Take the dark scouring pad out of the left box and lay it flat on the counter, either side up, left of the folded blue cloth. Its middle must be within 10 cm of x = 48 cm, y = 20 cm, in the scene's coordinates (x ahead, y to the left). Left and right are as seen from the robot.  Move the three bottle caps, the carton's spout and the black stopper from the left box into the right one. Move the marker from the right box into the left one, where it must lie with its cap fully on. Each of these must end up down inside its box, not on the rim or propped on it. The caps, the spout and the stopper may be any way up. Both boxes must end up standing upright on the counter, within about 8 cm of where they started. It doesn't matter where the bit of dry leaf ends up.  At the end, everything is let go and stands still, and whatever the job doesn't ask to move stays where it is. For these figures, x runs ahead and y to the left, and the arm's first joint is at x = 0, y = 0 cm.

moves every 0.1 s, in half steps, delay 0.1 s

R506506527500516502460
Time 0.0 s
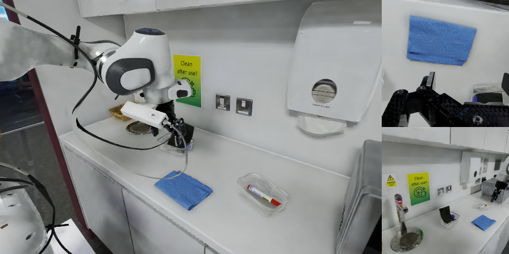C525 R479585404503597523416490554087e383511316

R513512554499532506460
R519516579497544506460
R527518597497550508460
R534518604497554508469
R540518604499556510479
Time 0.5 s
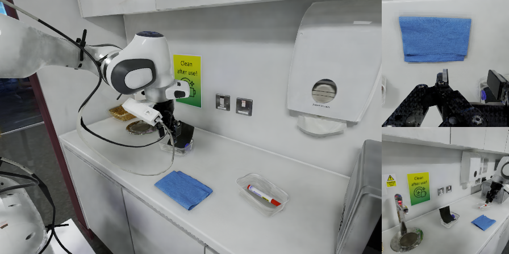C525 R479587414505598520429489570051e386510322

R542516603499556510488
R543516601499556510500
R542514603499556510500
R540514602499556508500
R540514602499558508500
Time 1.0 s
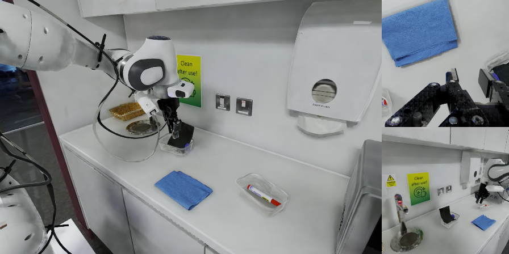C525 R483591431505598517457487589034e396508335

R543516601499558508500
R545516601497556508500
R547516599497556506500
R547516599495556505500
R543516597493556507500
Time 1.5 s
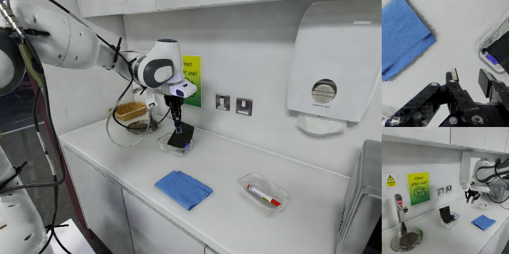C525 R487594448505599515491485599034e406510348

R539516598493554507500
R537516596493554509500
R535516596493554509500
R537514596491556509500
R537514596491556509500
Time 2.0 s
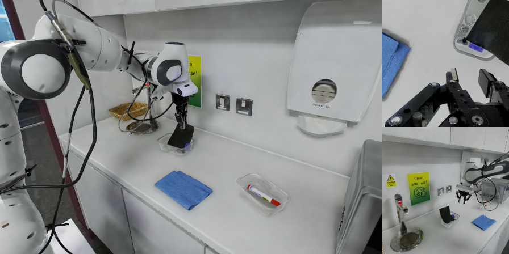C525 R492598465504599513526487596034e416516362

R537514598491556509500
R533510571493540505500
R533510565494536503500
R531508557492534503500
R529504554492534503500
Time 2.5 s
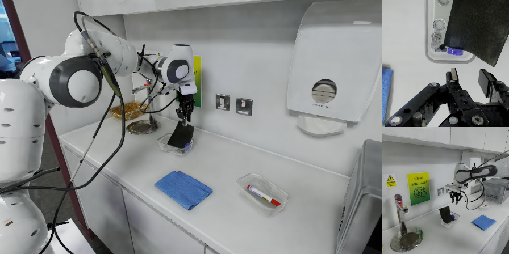C525 R496601479501599510552491585034e425525374

R523500541494524501500
R523502538494522501500
R520500531494520501500
R518500529494520501500
R517500527494518501500
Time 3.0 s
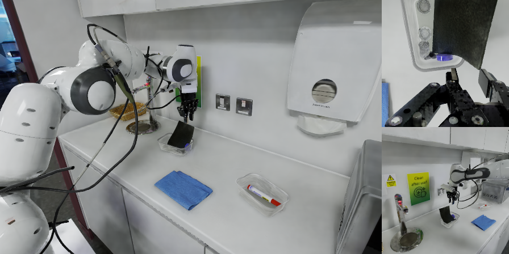C525 R498603486500600508564493576034e429533382

R515500524496516499500
R513500524496514499500
R511498522496514501500
R511498520496514501500
R510498516496510499500
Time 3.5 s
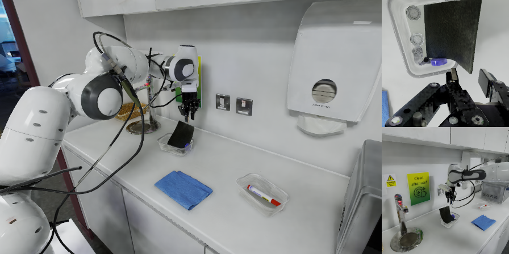C525 R499603491500600508570495571034e431538386

R509498509496506499500
R505496505
R504494501
R504494501
R502494498
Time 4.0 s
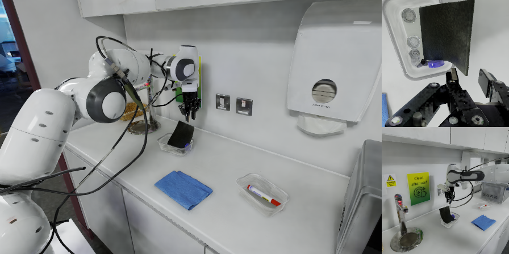C525 R500604492500600507572495569034e432541388

R502496500
hold
hold
hold
hold
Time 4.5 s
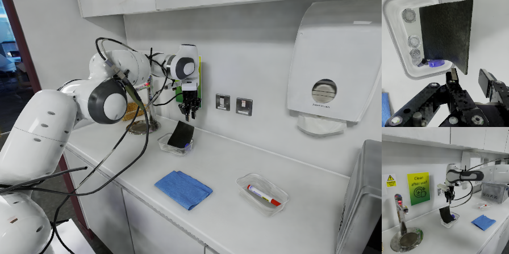C525 R500603492500600506573496569034e432542389

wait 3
R499518506500502500500
R496538514500504502500
R498552516
R500558516
R504550517
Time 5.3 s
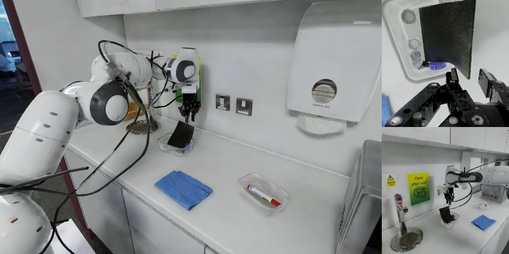C525 R500606493499600504574498568034e433544390

R504534515
R505526511
R503522510
R503522508
R501524508
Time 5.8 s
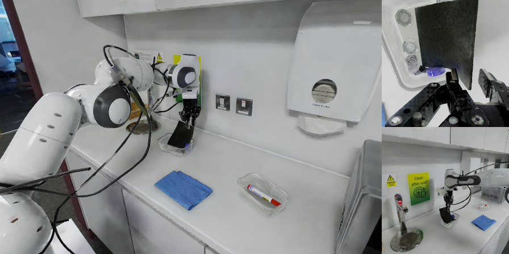C525 R500613494499600503574499567034e433546392

R501526506
R501526506
R501522506
R501516506
R501510506
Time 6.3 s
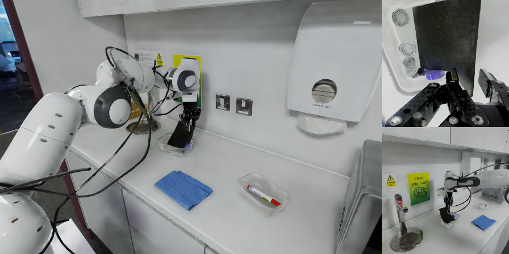C525 R500617494499600503574499567034e433547392

R501506504
R501504504
R500504502
hold
R494496497
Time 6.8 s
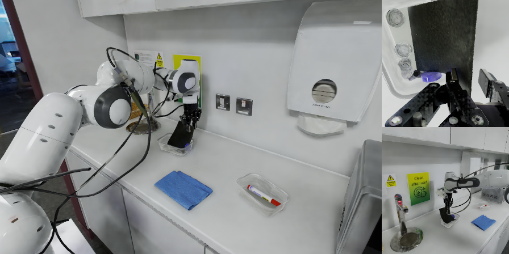C525 R501619495500600505574497567034e433547392

R494494497
R494492497
R496494497
R496498499
hold
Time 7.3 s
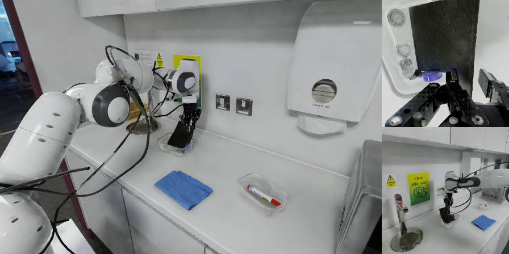C525 R500618495500600505574496567034e433545391

R498502502
hold
hold
hold
R495502495
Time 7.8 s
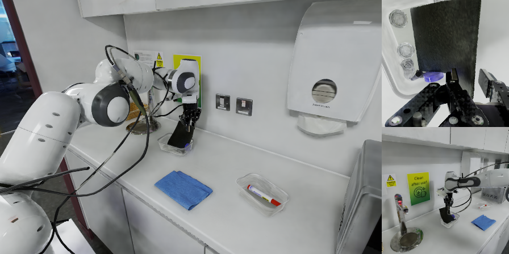C525 R500618495499600506574497567034e433545391

R486502488
R480498481
R475490476
R473482474
R473478474
R474478472
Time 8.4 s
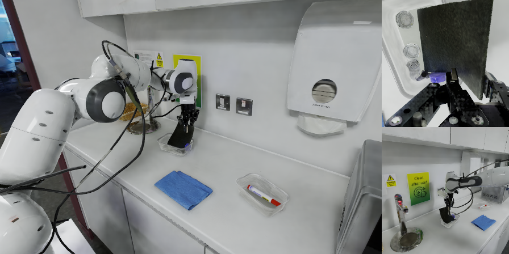C525 R497617492499600506574497567034e431541389

R476480472
R475480474
R473482474
R480488481500500500466
R486492488500500500466
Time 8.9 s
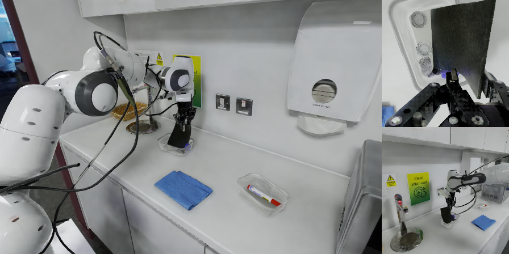C525 R493614489499600506574497567033e428535385

R491496493500500500468
R496500497500500500478
R498500500500500500488
R498500500500500498495
R498500500500500498495
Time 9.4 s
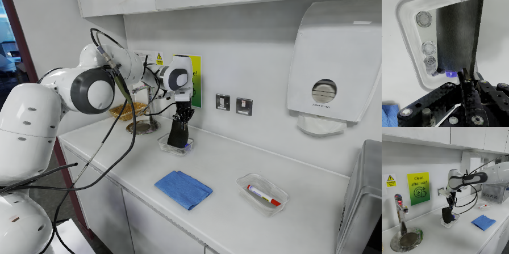C525 R492613487499600505574497567005e427533384

hold
hold
hold
hold
hold
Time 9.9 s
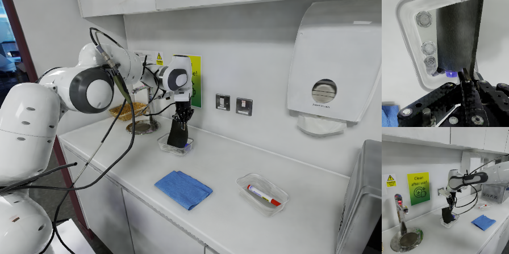C525 R492613487499600506574496567004e426532383

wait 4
R502466500
R502430500
R496400497
R489382492
R476408485490490503496
R464442481482480502496
R461480478471468502496
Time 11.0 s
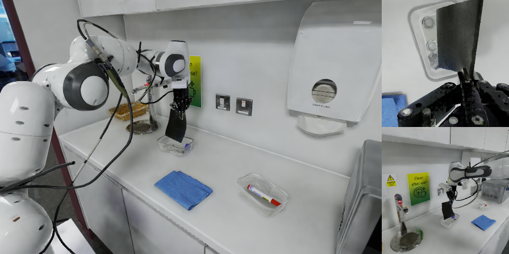C525 R490599487500600507574495567004e424530381

R462502481465458501496
R462514483464454501496
R463522487464452501496
R459528486464452501496
R458530484463450503496
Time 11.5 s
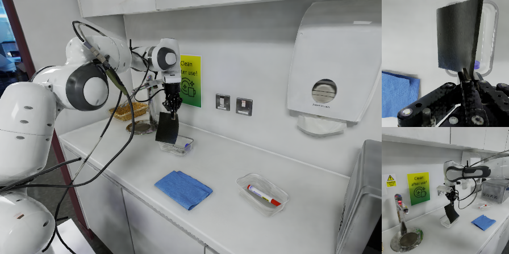C525 R479598482501599487556510582004e422532385

R456530482463450503496
R454528480463450503496
R454528480463450503496
R453526477463452503496
R453526475463452503496
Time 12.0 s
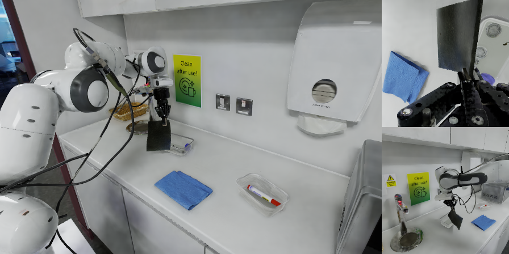C525 R468604479508594467531529591004e418535390

R453528473463452503496
R451528471461452505496
R451528471461452505496
R453528471461452505496
R457526472461452503496
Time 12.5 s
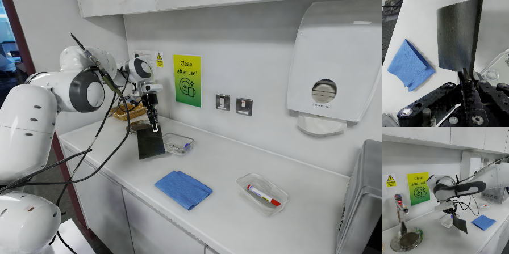C525 R457610475520586452505548588004e412537394

R461524472461452503496
R463522473459452502496
R467522475459452504496
R471520478459452504496
R469530478461456505496
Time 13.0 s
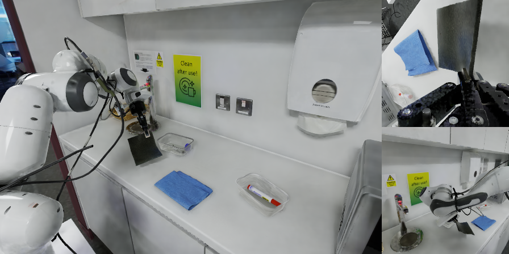C525 R448616471535574443481565573004e406538396

R465538477463458503496
R474546480463460503496
R488548486465462501496
R499544492469468502496
R508540499477476503496
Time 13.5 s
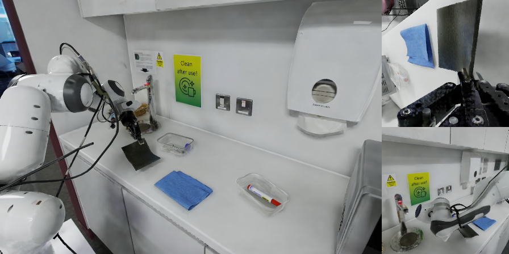C525 R441624467550562440466578552004e401539397

R512534504485484504496
R513528508491488505496
R511524510493490505496
R511522510494492503496
R511522512494492503496
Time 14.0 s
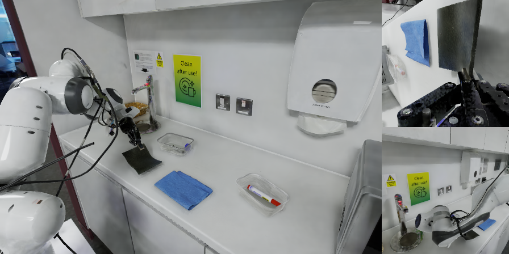C525 R441629466554558439462581544004e400541399

R509522511494492503496
R509520511494492503496
R509514511495492503496
R509510511495494503496
R509506511495494503526
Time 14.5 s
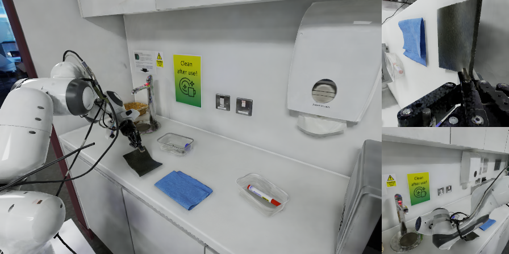C525 R442632466555557439462582542004e400542400

R507504511495496503526
R507504511495496503524
R507504511496496501515
R507502511498496502506
R505502511
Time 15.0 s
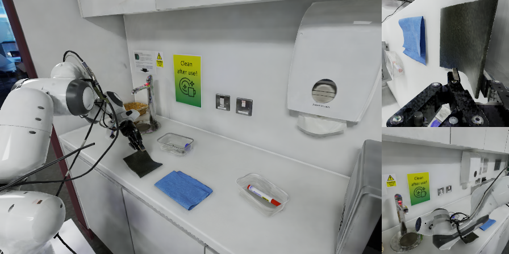C525 R442633466556557440461582541031e400542400

R503500508
R503500505
hold
hold
hold
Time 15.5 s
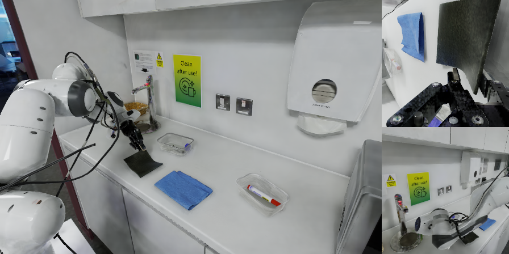C525 R443633468556557440459582540031e401543401

R498498498
R496498497
R498498498
R498498498
R499498496
R499498496
R499498496
R499498496
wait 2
R486496512
R474494527
R465486538504504501500
R459480545506506501500
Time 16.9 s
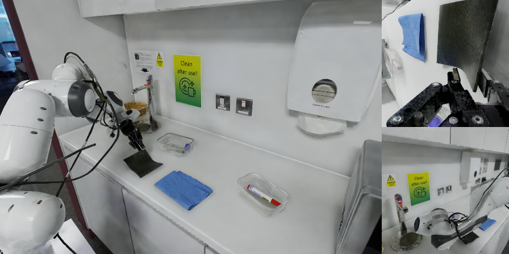C525 R441632469556557440460582540031e400544401

R469462534518516500500
R477446523530526502500
R486434512538536503500
R492422503542540506500
R504424499544540506500
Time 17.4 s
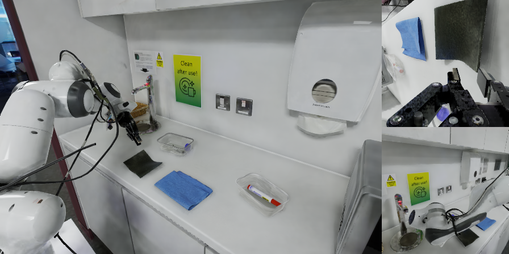C525 R437624474552563443466577554031e399543401

R511432495546540506500
R523454497548540505513
R531472498548538505513
R541492496548538505511
R547502496548538505500
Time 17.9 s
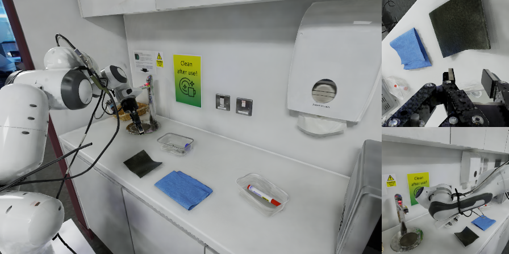C525 R442612476539577450480560578043e403535393

R555512495548538505500
R561516494548538505500
R563520495548538505500
R566522493548538505500
R565522495550540505500
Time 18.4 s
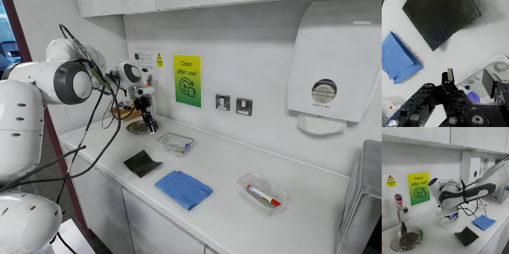C525 R456613477530589465499537593044e409528386

R565520495550540505500
R567518495550540505500
R567518495550540505500
R567516497550540505500
R567516497550540505500
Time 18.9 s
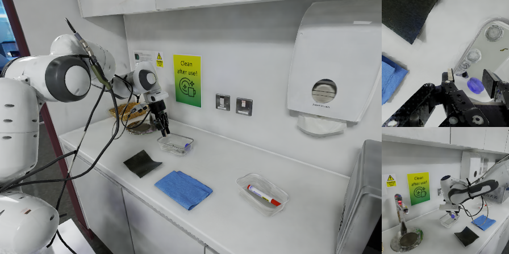C525 R472617478525596484520511597044e413524379

R561514496546538504500
R553510497542534504500
R543506498538530503500
R525502497528522504500
R519498497524520503500
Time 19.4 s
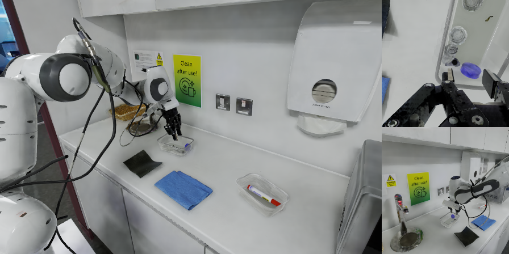C525 R485621478523597501537490592044e416523376

R516496498524518503500
R516496498524518503500
R517496496522516503500
R517496496520516503500
R517496496520516503500
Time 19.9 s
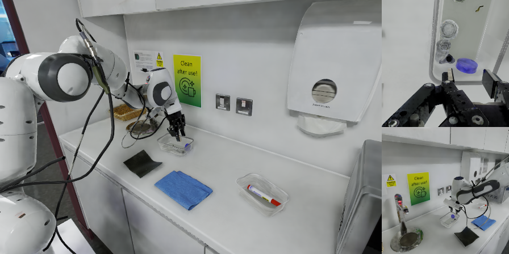C525 R489622479523597508543482589044e417522375

R517496496520516505500
R515494496518514504500
R509494495516512504500
R505492497512510502500
R500492498512508502500
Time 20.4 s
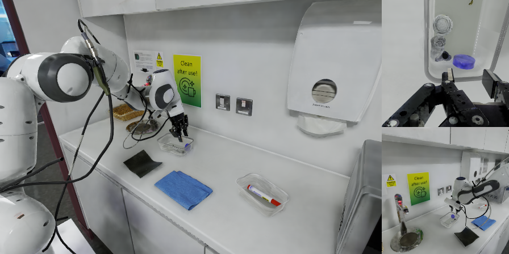C525 R492622479523597512547478586044e417522374

R500492498510508501500
R501492496510508501500
R499492494508506503500
R497494495506504503500
R496496497
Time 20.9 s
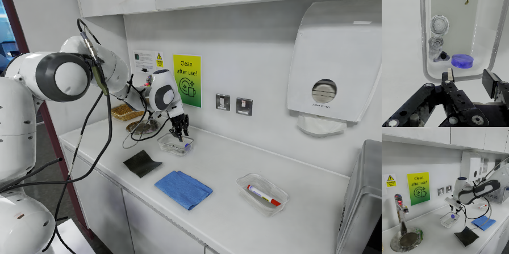C525 R492622478523596515550475583044e417522373

hold
hold
hold
hold
hold
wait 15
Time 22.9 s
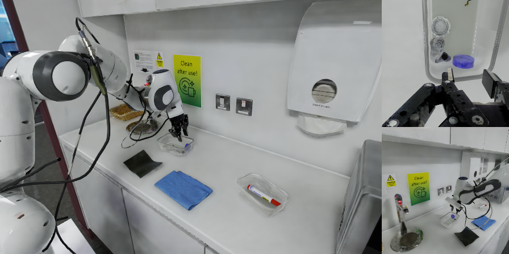C525 R491621478522596516550475583044e417521373

hold
hold
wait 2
R504514503502498514500
R507530507506498531500
R511546510507496539500
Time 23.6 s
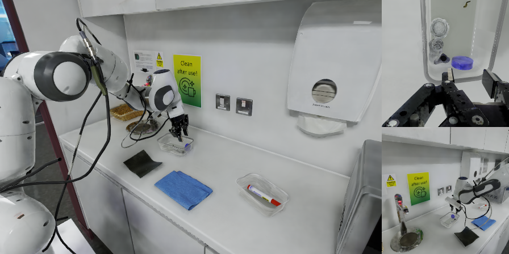C525 R491622479519597517551475583044e418522373

R514554512506496541500
R511544512504496531500
R502538514501498520500
R494530513500498512500
R488524511499500508500
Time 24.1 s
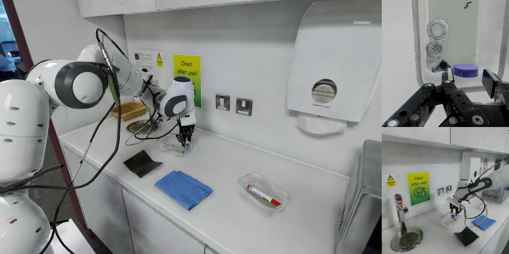C525 R494631480501598521554481582044e425527377

R489518507499500506500
R493516505
R497516504
R497516504
R499516504
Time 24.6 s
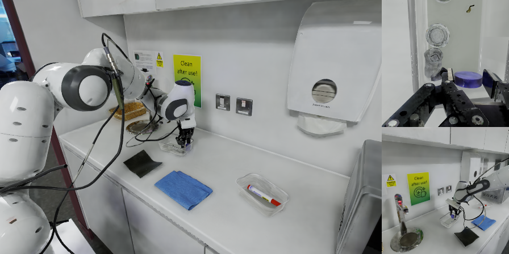C525 R493635481499598521554483583044e426529379

R499510504
R499504506
R499500504
hold
hold
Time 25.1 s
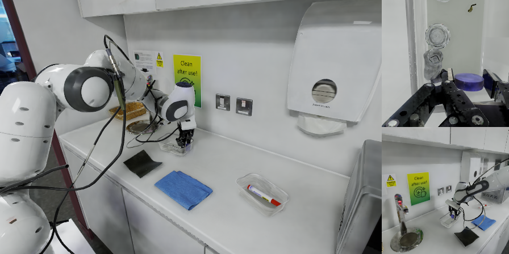C525 R493637482499598520554483583044e427530380

hold
hold
hold
hold
hold
hold
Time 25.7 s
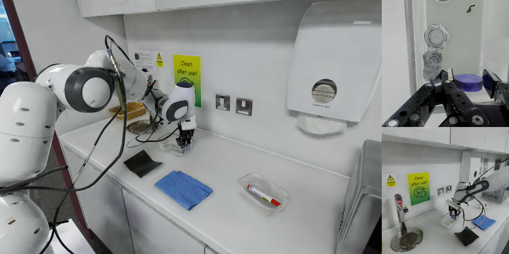C525 R493636482498598521554483583044e427530379

hold
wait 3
R500502500498500500460
R500502500498500500460
R500502500498500500460
R500500500498500500462
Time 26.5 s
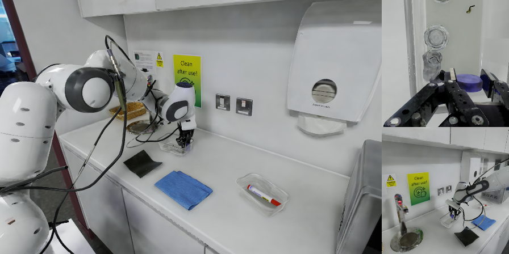C525 R493636482498598521554483583038e427530379

R500500500498500500462
R500500500498500500462
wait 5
R501502496
R501500494
R499500494
R501500496
R501500496
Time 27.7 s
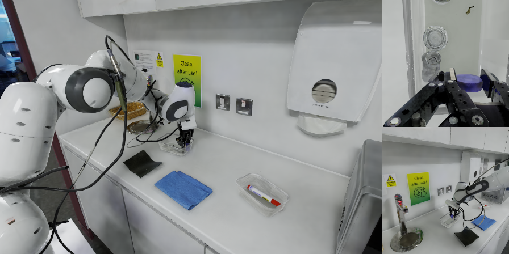C525 R493637483498598521554483583038e427530380

hold
hold
hold
R500464498
R500428498
R501394496502504500490
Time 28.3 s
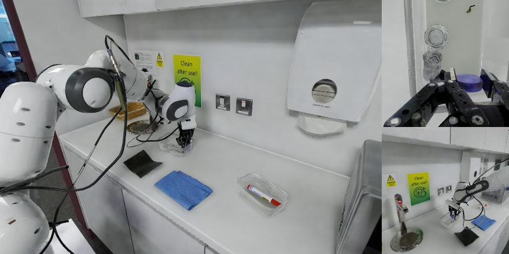C525 R493636482498598520554484583038e427530379

R501372492502508500490
R512380471502516500490
R522398455500520500490
R535432436500522502490
R542456427500524502490
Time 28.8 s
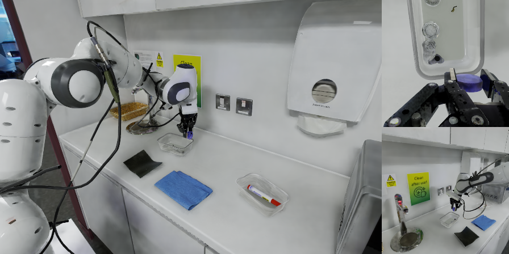C525 R497617479500598520560484578038e425525375

R545478419502522502490
R544488415502520502490
R540492415501520504490
R538490416503520505490
R538490418503518505490
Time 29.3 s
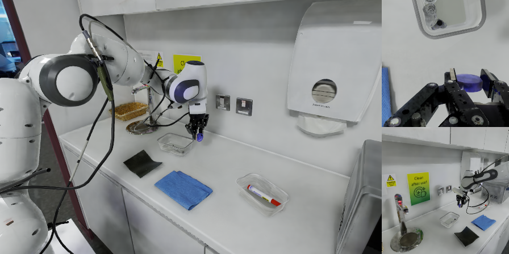C525 R508614466502598518570486570038e425523370

R536490418505518505490
R535490420505518505490
R533488422505520505490
R533488424507520505490
R533488424507520505490
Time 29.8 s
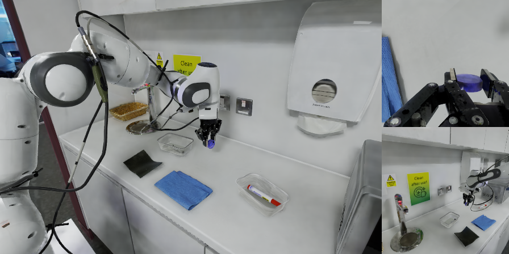C525 R521614449504599515579487560038e426521366

R532490426507520505490
R532490426507520505490
R532490428509520505490
R534490430509518505490
R534490430509518505490
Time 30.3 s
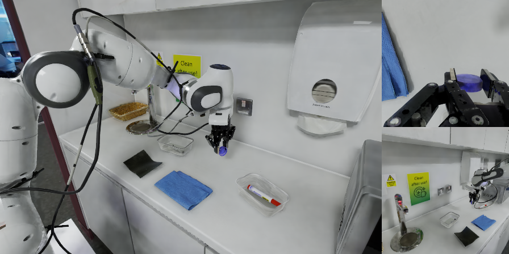C525 R531614434506599514586488550038e428521363

R536490430509518505490
R538490433509518505490
R540490433509520505490
R543490435509520505490
R547492438507520505490
